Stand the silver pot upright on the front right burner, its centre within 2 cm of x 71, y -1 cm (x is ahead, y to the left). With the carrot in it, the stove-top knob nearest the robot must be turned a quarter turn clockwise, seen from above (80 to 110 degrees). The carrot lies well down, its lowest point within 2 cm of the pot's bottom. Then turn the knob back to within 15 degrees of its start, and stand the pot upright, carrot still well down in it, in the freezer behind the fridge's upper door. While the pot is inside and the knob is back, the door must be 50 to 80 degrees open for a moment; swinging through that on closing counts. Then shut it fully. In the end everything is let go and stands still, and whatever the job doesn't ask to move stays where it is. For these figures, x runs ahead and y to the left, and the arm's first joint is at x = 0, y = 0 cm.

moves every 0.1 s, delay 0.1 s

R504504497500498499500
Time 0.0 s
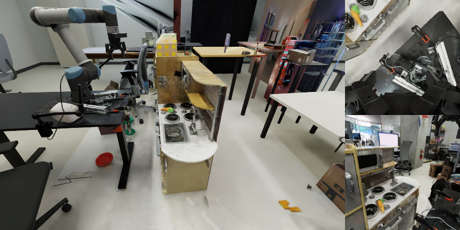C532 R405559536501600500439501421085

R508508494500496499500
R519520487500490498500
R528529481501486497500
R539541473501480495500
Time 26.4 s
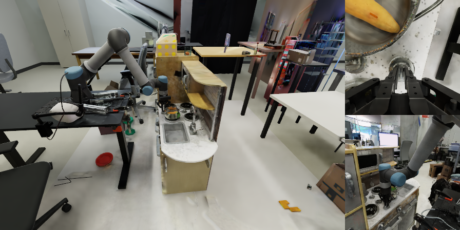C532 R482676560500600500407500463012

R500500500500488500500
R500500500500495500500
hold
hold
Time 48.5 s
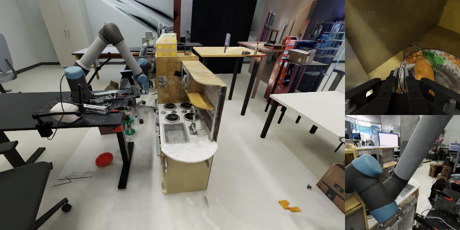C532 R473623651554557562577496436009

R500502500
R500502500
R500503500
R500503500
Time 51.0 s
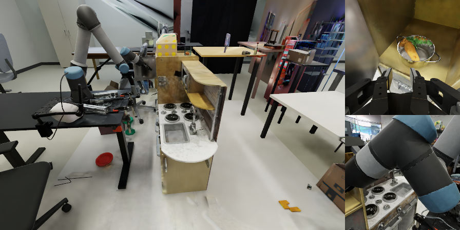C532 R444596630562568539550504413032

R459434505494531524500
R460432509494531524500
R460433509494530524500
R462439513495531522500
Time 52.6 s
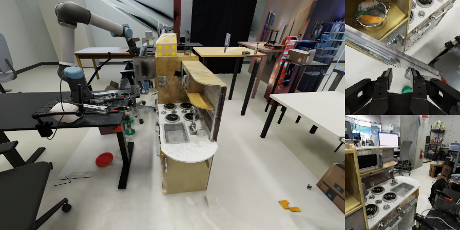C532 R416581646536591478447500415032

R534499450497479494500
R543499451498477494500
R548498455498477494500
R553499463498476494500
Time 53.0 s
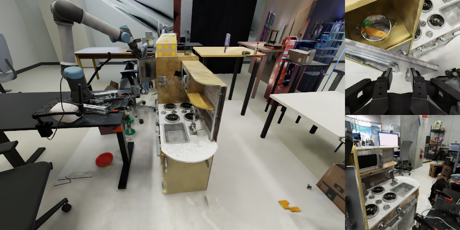C532 R431581629547587487473500404032

R555499468498477493500
R552499479499480494500
R546500485500482495500
R535501493500487496500
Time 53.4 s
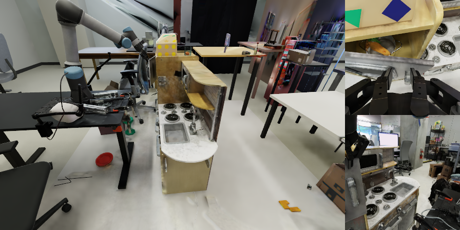C532 R450581620556583499499500400032

R528501495500490497500
R518502498500494498500
R515501499500494499500
R508501500500497499500
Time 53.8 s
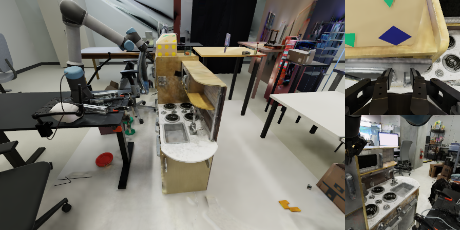C532 R458581619558581505509500400032

R504501500
hold
hold
hold
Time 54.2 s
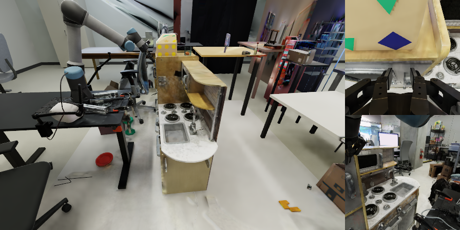C532 R459581619559581506510500401032

hold
R501501500
hold
R502500500
R502499500
R503500500
R502500500
R503499500
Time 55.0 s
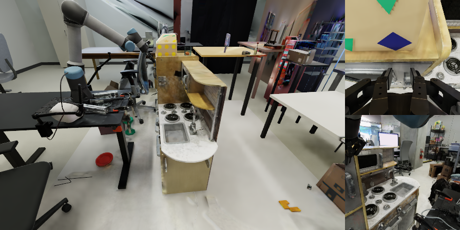C532 R459581619558581506510500401032

R503498500
R503499500
R503499500
R500500500
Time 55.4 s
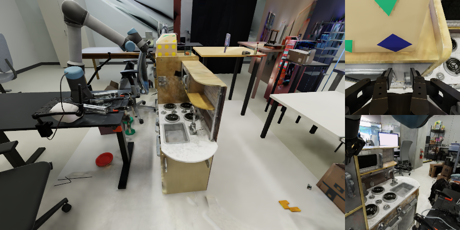C532 R460581619558581506510500401032

hold
R499499500
R500498500
hold
R496497499500500500540
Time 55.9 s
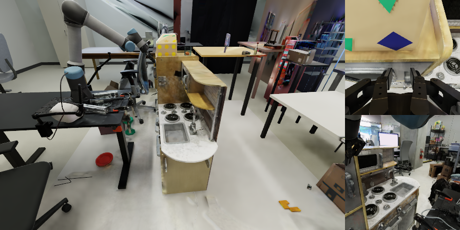C532 R459582619558581506510500401032

R492496498500500500540
R480493497500500500540
R471491497500500500540
R467491497500500500529
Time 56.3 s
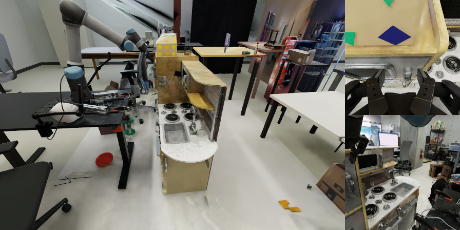C532 R454580618558581506510500401068

R470492497500500500517
R479494497500500500505
R485495498
R493497499
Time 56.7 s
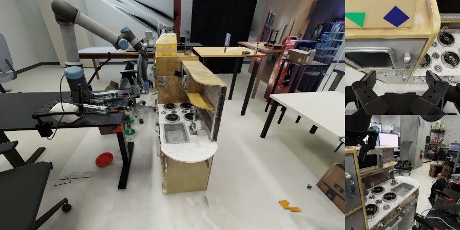C532 R446578617558581506511500401085

R496498500
hold
hold
hold
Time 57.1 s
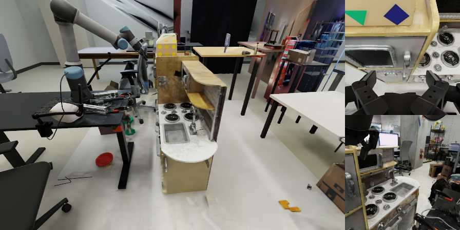C532 R445577617558581506511500401085

hold
hold
hold
hold
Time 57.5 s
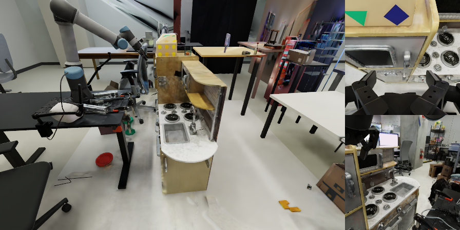C532 R445577617558581506510500401085

hold
hold
hold
hold
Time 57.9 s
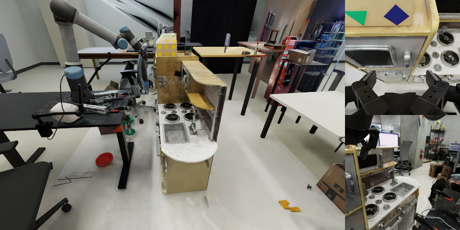C532 R445577617558581506510500401085

hold
hold
hold
hold
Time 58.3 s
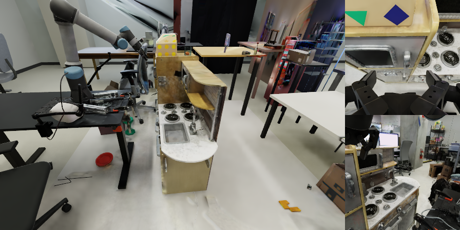C532 R445577617558581506510500401085

done
